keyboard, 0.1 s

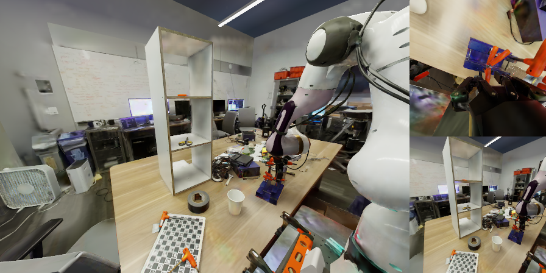R 441 468 680, 6 99 9, 40 -11 91, 37. Camera 602, 0 28 96, 100 1 0

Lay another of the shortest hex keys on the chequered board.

-
